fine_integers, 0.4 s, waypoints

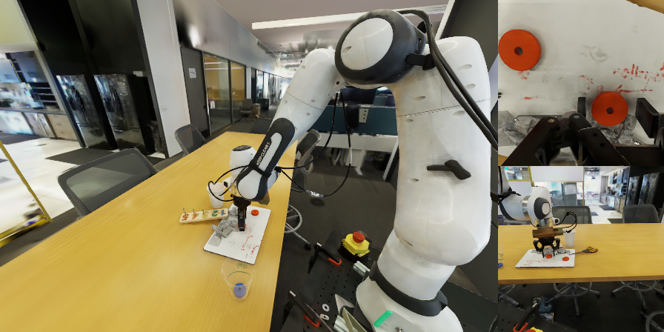R 498 42 23, 0 0 -100, -65 76 0, 51. Camera 106 448 565, 60 -68 -43, -75 -66 0
49819,4226,2318,10824,-29454,-5,5081

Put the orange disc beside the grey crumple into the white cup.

50042,4311,2254,10781,-29494,48,0
